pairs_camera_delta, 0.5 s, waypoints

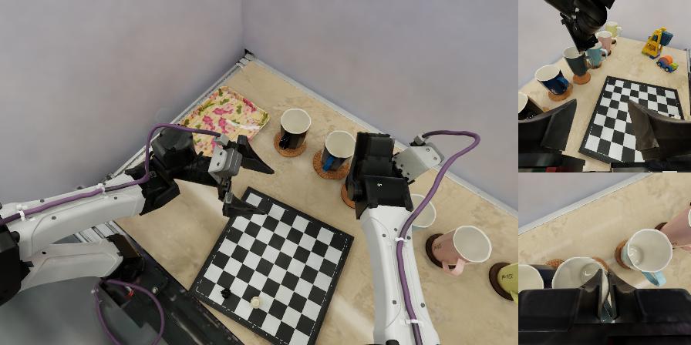R 304 29 667, 72 -7 69, 45 80 -39, 11. L 11 36 591, 98 21 0, -19 89 -41, 88. Camera 762, -1 -42 -91

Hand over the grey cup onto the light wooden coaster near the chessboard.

R: position x=-1 y=+17 z=+33 rotation rx=-0.6 ry=-0.4 rz=+0.0 grip=-11 | L: grip=+1
